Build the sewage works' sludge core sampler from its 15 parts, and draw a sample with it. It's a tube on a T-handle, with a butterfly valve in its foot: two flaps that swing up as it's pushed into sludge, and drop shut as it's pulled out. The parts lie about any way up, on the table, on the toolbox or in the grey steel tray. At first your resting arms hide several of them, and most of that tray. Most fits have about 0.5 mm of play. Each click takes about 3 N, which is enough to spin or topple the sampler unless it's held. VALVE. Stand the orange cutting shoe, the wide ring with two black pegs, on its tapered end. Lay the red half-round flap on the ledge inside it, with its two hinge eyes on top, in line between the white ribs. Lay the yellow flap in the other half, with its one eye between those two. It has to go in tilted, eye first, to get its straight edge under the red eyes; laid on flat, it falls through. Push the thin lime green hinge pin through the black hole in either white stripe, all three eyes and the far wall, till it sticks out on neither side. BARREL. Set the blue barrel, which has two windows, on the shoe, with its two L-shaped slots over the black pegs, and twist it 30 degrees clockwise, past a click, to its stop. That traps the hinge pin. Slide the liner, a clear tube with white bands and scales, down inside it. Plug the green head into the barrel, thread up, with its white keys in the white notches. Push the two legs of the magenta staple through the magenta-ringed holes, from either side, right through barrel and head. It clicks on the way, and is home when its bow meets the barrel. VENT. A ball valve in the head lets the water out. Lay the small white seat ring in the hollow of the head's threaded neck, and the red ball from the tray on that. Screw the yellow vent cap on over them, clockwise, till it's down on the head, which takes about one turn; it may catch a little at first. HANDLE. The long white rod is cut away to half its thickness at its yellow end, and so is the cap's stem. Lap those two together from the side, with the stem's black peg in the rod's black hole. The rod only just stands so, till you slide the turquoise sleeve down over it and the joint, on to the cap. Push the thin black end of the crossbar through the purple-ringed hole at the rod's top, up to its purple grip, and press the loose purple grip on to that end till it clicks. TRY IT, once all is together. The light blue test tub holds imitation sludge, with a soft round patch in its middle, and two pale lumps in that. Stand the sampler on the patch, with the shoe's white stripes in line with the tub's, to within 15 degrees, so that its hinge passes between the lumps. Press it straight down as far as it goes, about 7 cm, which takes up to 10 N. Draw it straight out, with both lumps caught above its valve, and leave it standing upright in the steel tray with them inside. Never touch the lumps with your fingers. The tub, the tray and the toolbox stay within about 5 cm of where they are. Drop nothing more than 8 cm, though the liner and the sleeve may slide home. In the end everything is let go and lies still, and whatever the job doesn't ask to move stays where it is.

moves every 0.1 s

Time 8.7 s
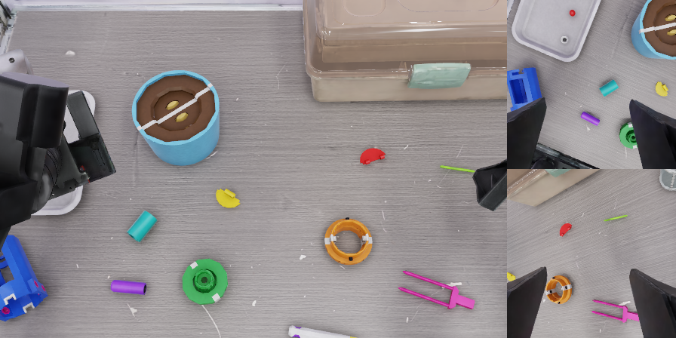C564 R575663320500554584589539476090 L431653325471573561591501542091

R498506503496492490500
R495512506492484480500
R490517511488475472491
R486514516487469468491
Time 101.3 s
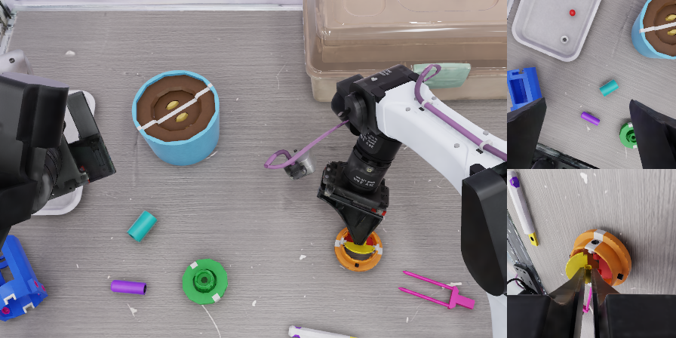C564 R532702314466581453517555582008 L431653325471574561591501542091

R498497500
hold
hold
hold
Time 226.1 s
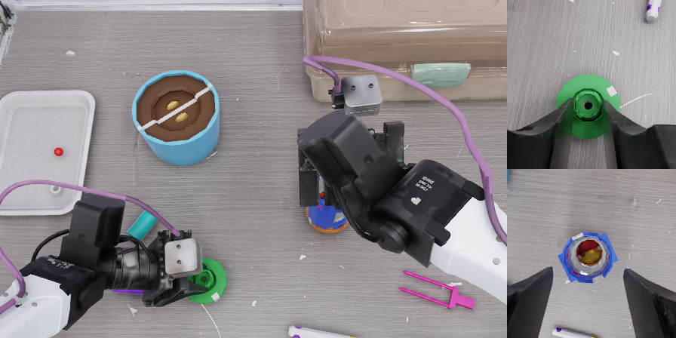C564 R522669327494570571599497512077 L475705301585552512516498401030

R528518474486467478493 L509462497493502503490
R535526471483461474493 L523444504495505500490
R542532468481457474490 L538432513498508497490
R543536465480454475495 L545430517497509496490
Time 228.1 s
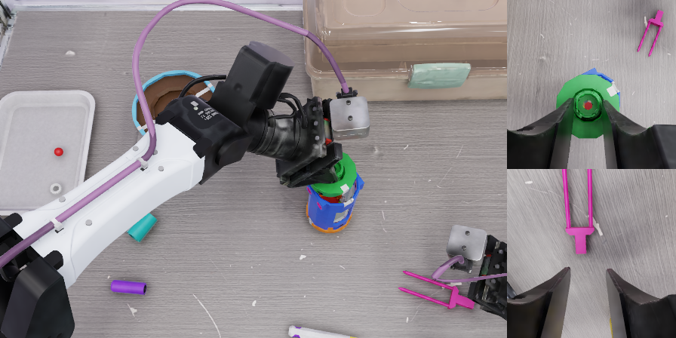C564 R577700292456587521536495593040 L524673332583556506507499400030

R492508492497498505500 L508487493501504493490
R495506494497499504500 L507487493501504494490
R497504496498499502500 L505488493501504495490
R499502498 L503488494501503496490
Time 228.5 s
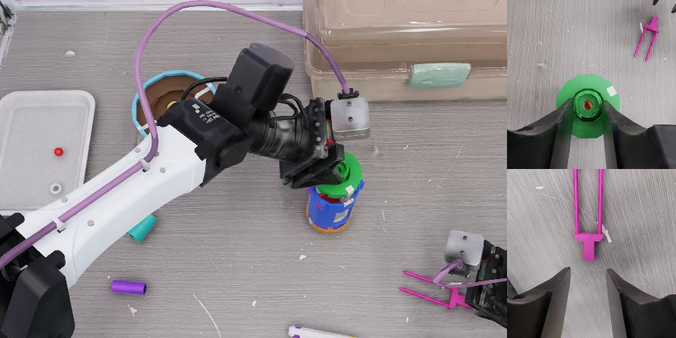C564 R575702290452586519534498594040 L526672331585552503505499400030

L501490496501502498490
L499492498
L499495499
hold
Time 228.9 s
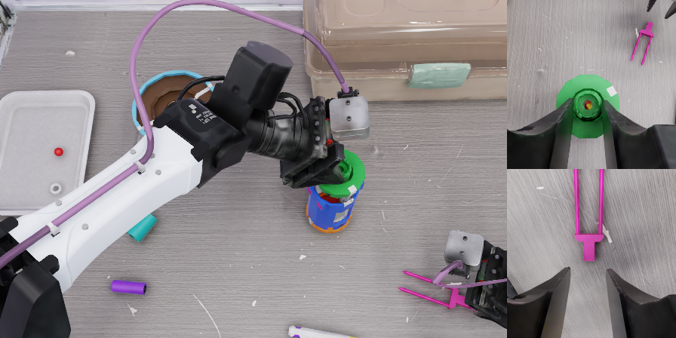C564 R575702290452586519534498594040 L526669330587550503503499400030

hold
hold
R500506504501501499500 L499503502500500500490
R499512508503501499500 L500505503501500499490
R498518508 L499509502
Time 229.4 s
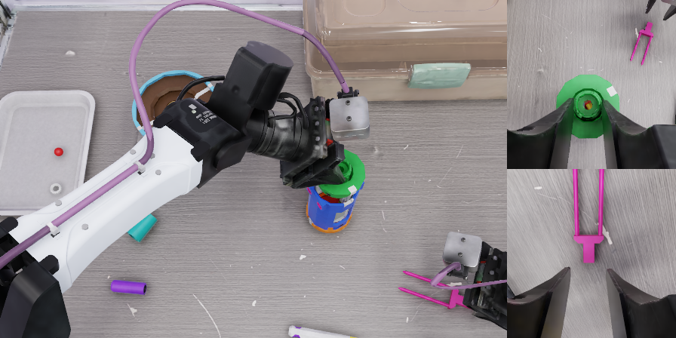C564 R575704290452586519534498594040 L526669330587550503503500400030

R496519508502501499500 L498513502500500500490
R497516507 L498513501
R497513507501501499500 L499508503
R499510505 L499506503
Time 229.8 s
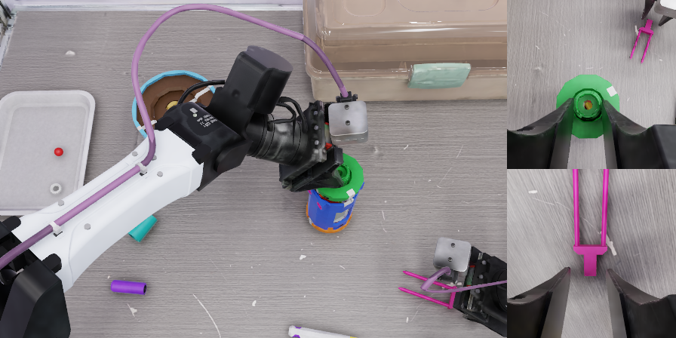C564 R573709291452586519533498594040 L526671330586551502503499400030

R499508504 L499505503
R500506503500501499500 L499505503
R500504503 L499505503
R500503502 L499505503
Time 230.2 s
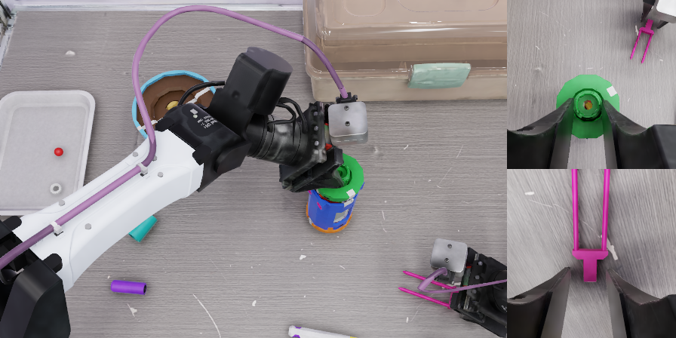C564 R573711291452586518533499594040 L526672330586550502503499400030

R500503502 L499504503
R500502501 L500503502
L500502501
L500503500
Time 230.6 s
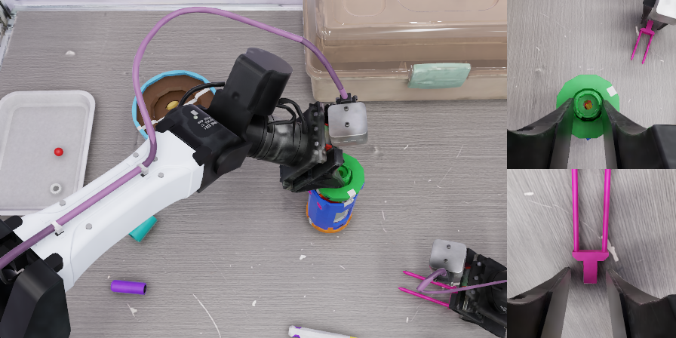C564 R573712291452586518533499594040 L526672330587550502503500400030

L500503500
L500503500
L500502501
L500502501
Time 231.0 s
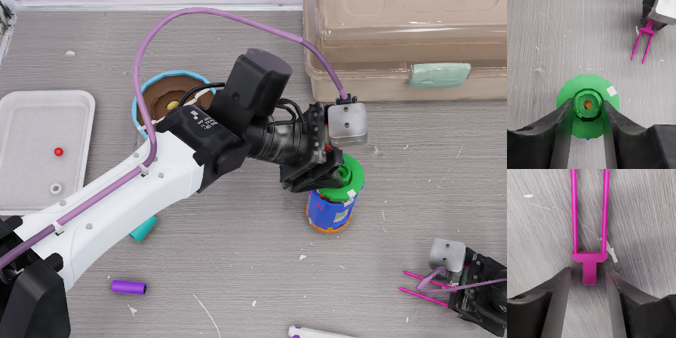C564 R572712291452585519534499594040 L526672330587550502503500400030

L500502500
R502501500
R502501500 L500502500
hold
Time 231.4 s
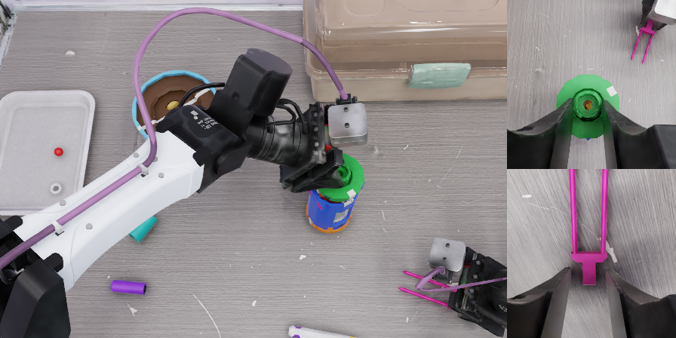C564 R572712291452586519534499594040 L526672330587550502503500400030

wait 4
L499498499
L498495498498500501490
L498490500499500501490
L499485501500500500490
L500483503
L500485503
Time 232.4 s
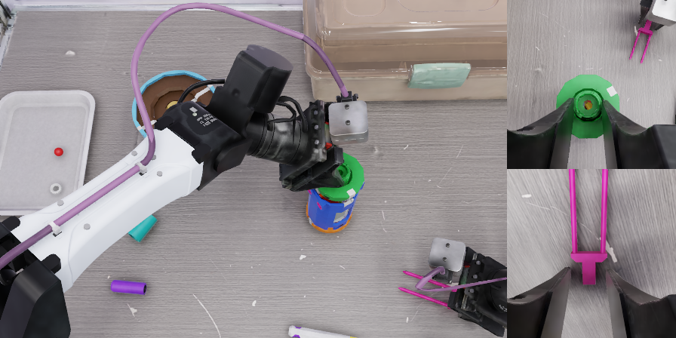C564 R572712291452586519534498594040 L526671330586550502503499400030

L500492502
L500496503502500499490
L501498503
L501501503
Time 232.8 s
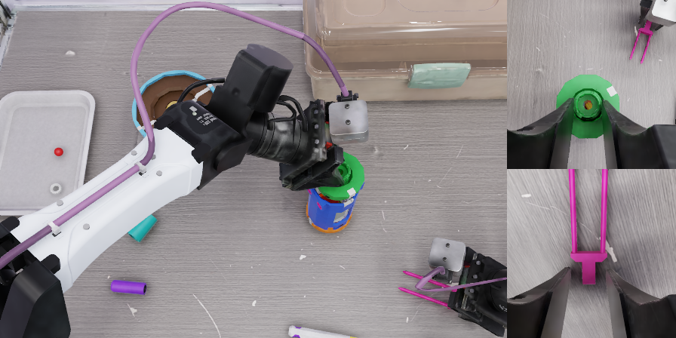C564 R573712291452586519534498594040 L526670330586550502502500400030

L500504502
L499508501500500500490
L499508501
L499504501
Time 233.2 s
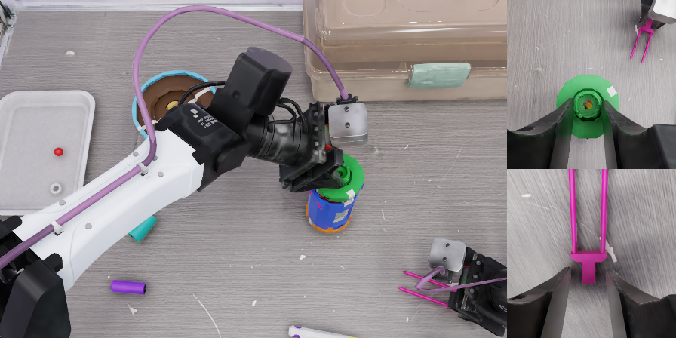C564 R573712291452586519534498594040 L526672330586550502502500400030

L500503502
L500502502
L500502502
L499502502
L499501502
hold
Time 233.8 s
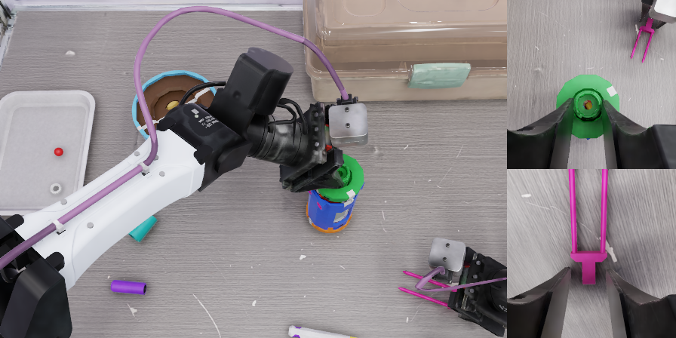C564 R573712291452586519534498594040 L526672330586550502502500400030

hold
hold
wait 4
L501502500
L501503500
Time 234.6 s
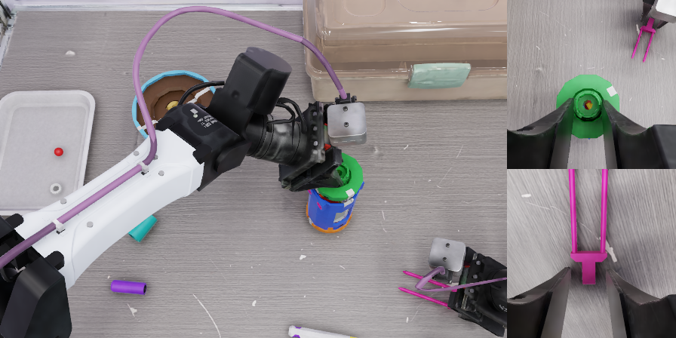C564 R573712291452586519534498594040 L526672330587550502502500400030

L501505500
L501505500
L502506500
L502506501
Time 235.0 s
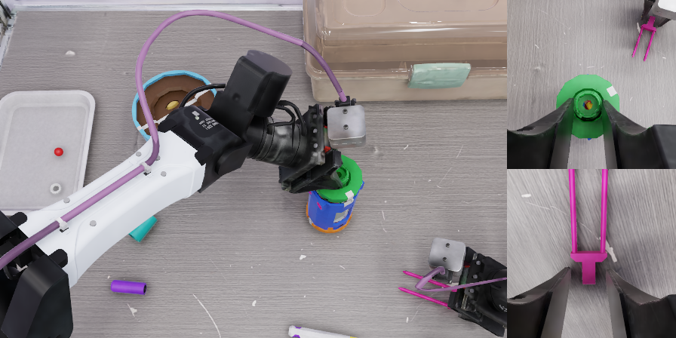C564 R573712291452586519534498594040 L526674330586550502502500400030

L502507501501499499490
L502508501
L502509499500499500490
L502508499
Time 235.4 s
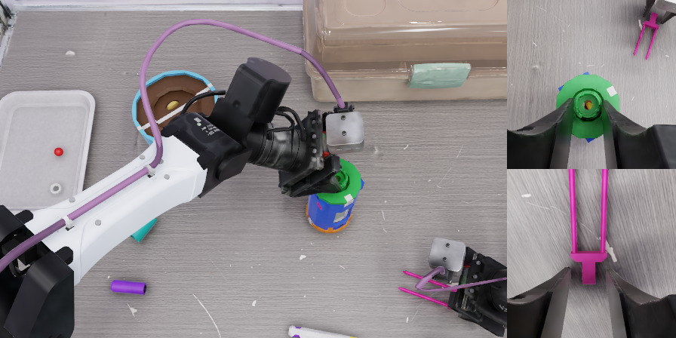C564 R573712291452586519534498594040 L526677330587550502502500400030

L502505499
L501504499
L502502499
L501502499
L501502499
L501502499
L501502499
L501503499
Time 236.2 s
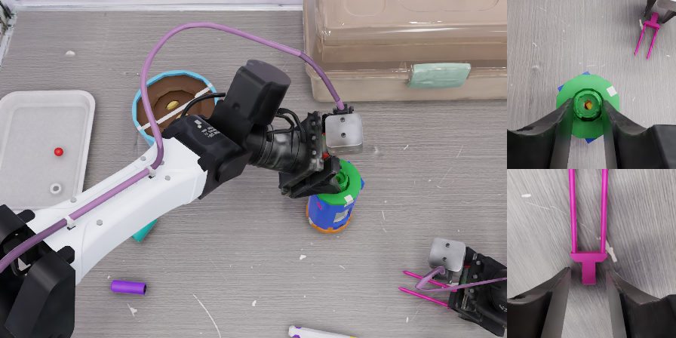C564 R573712291452586519534498594040 L526678330587549502502500400030

L500502500
L499502501
L499502501
L499502501
L499502501
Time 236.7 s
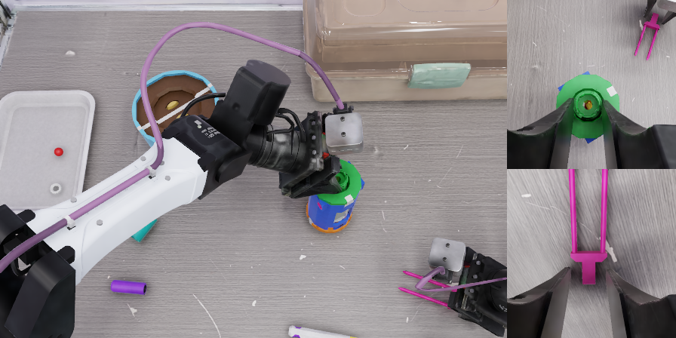C564 R573712291452586519534498594040 L526678330587549502503500400030

R500500500499500500466 L497504494499508501490
R500500500499500500466 L494506487498518502490
R500500502500500500476 L493506486498524502490
R499500501500500500493 L493506485497528502490
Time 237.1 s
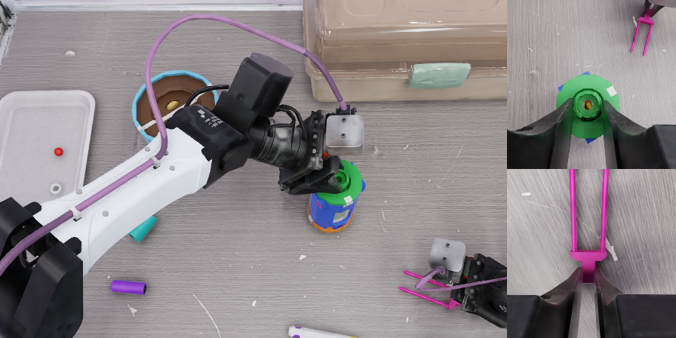C564 R573712291453586519535499594013 L526678330587549493491501400030

R499500501500500500493 L495503491498524501490
R499500501500500500493 L498501498499520501490
L497501498499514501490
L496501497499510500490
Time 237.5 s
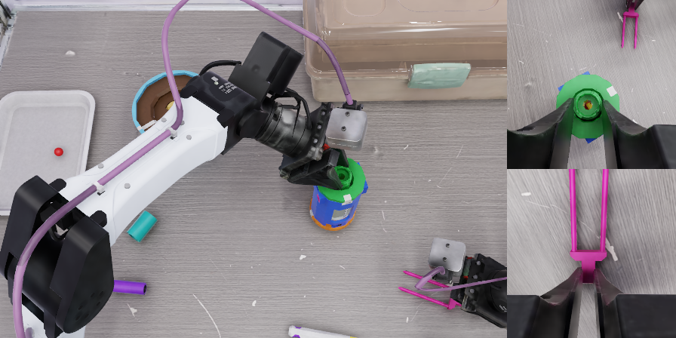C564 R573712291453586519535499594013 L527678331584549479475501403030

L494501495499506500490
L495501495499504500490
L495501496498503501490
L495501496498503501490
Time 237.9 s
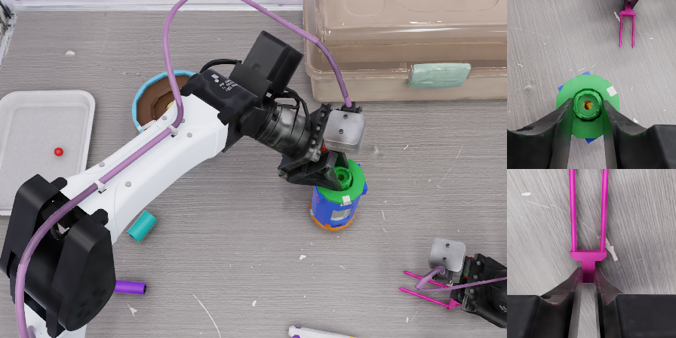C564 R573712291453586519535499594013 L527678330584549477472502404030

L495501497498502501490
L496501497
L496501497
L497501498
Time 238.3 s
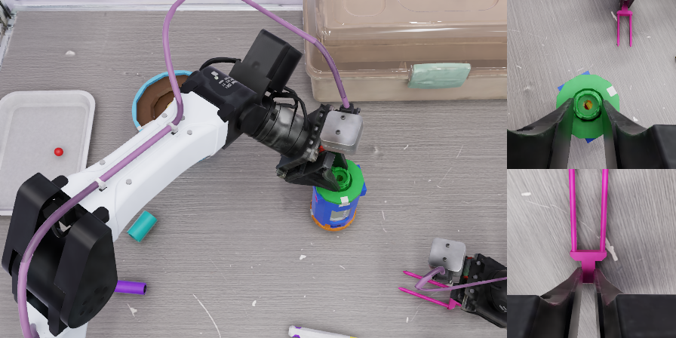C564 R573712291453586519535499594013 L526678330584549475470502405030

L498501498
L498501499
hold
R499487497498497501490 L499501500499499501522
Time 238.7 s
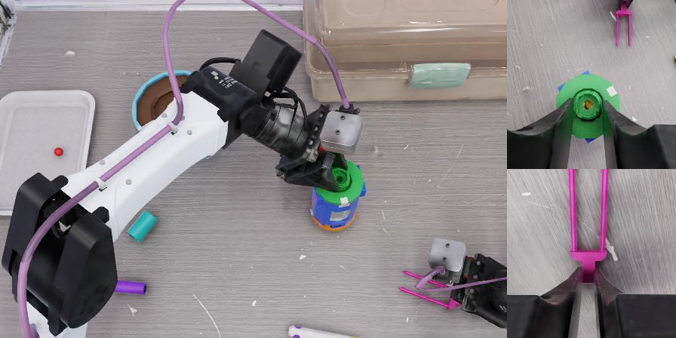C564 R573712291453586519535499594013 L526678329584549474470502405031

R498474493496495501490 L499501500499499501522
R496461515497485500490 L499500500499499501519
R492451539499477501490
R488451559500471502490
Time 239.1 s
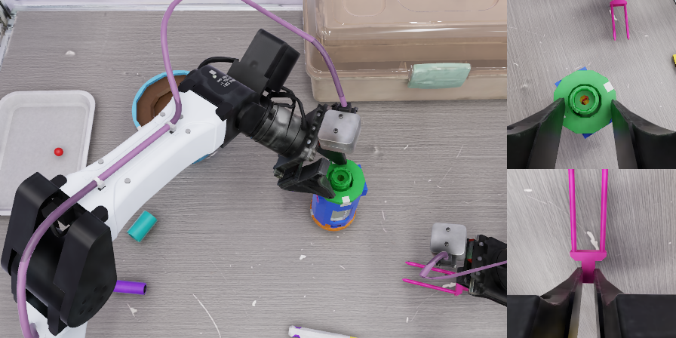C564 R574703299453588511521499598013 L525678329583549474471500404050

R486455562498469504490
R486457559496471504490 L496494498499500501500
R485456557495472505490 L490488496498501502500
R481458557496477505490 L492477504500499500500
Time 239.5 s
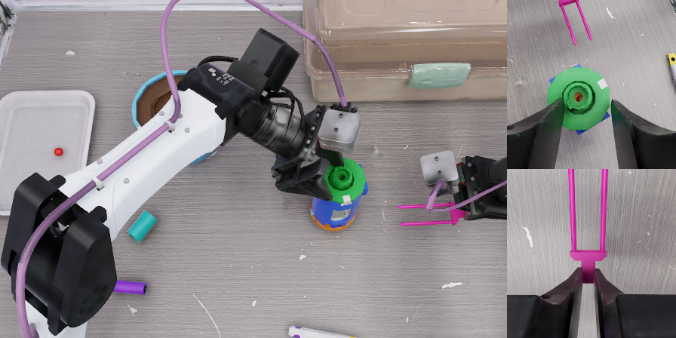C564 R572693325453588497493499600013 L524677328582551474471496404051

R477459556497481506490 L496466515505498496500
R468470531498488505490 L500459523510490486515
R461479508499493505490 L502456525513482479515
R468486486497497504490 L495454516513476470528
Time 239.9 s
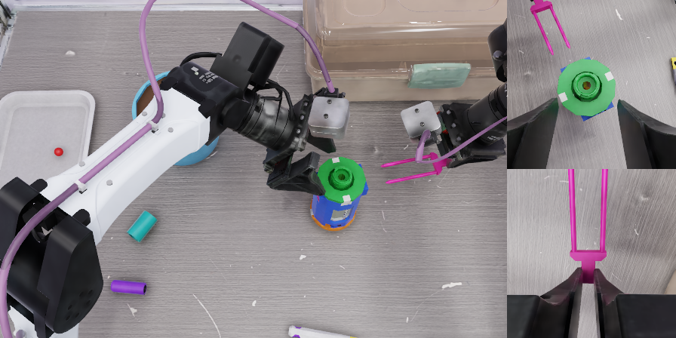C564 R565688340453588492477497597013 L521676331586548482482496402068

R479486486497500504490 L493436514518472462519
R491485490498503504490 L489435510521473453520
R496484492498504504490 L481447502521472447508
R496484492498504504490 L477486494514474448505
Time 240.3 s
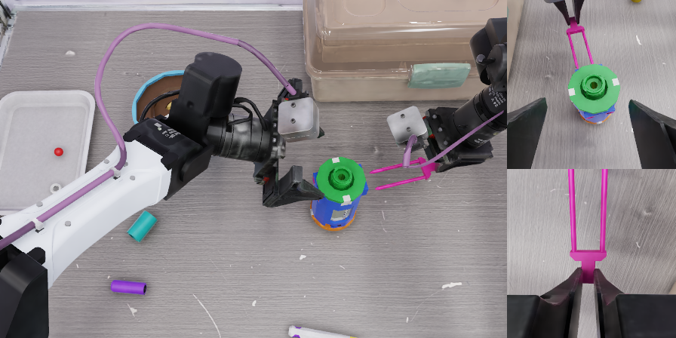C564 R562688339453588490476498597013 L519671333595531503502503400090

R496484492499503504490 L474520486508476449500
R496484493499503504490 L486534484503481460500
R496486495500502504490 L499542482500486470500
R496490497500502504490 L500536482500489475500
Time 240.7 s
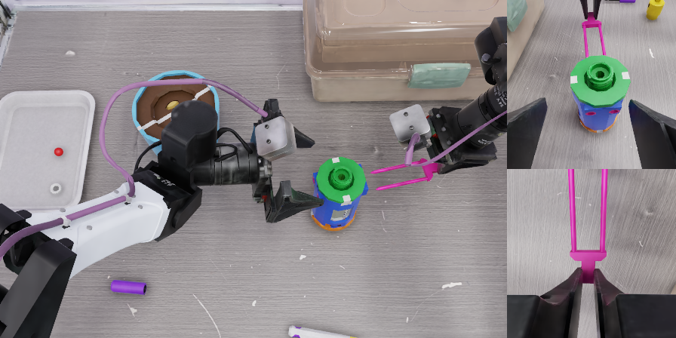C564 R562685336452587490478499598013 L518682333597516516516498401090

R496495500500501503490 L500523482501492480500
R497499502 L501499488505495483500
R498500503 L506471496512498484500
R499500504 L508457503516499486500
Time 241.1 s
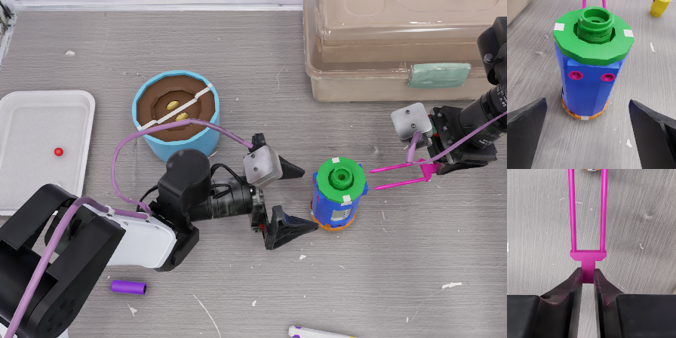C564 R561684336450586490479499598013 L516692330597510522523489403090

R500500503 L506464501514500489500
R500501503 L504473499511500492500
R500502502 L504476497510501494500
R500502502 L503480497509501495500
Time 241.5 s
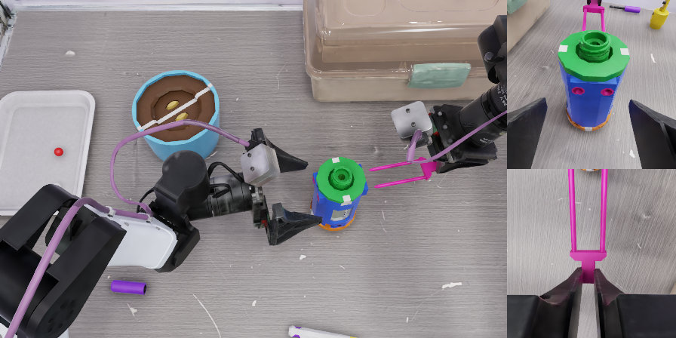C564 R561684336450586491479498598014 L517688331597505522523493403090

R500502502 L502483497507501496500
R500502501 L501485499506500496500
R500502501 L500487500505500497500
R500503501 L500490500504500498500
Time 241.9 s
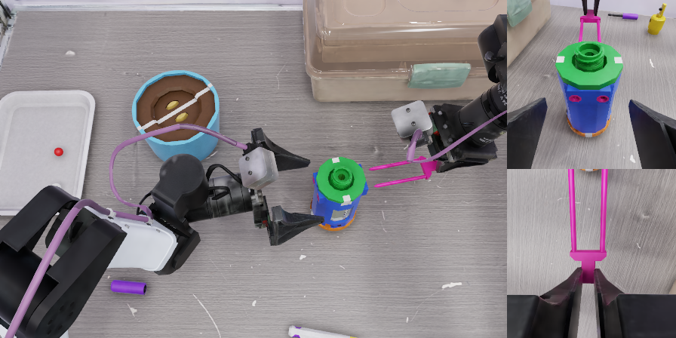C564 R561684337450586491479498598014 L518685330598500522522497403090

R500502501 L500494500
R500502501
R500502501 L500503500
R500502501 L500504500
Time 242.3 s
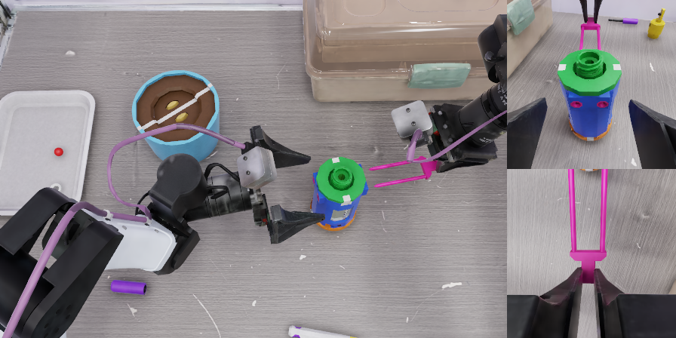C564 R561684337450586491479498598014 L518683330598499522522498402090

R500502501 L500504500
R500502500 L500504500
L500504500
L500504500
L500504500
L500504500
L500504500
L508507503498499501500
L517511507498498501500
L526513508498498502500
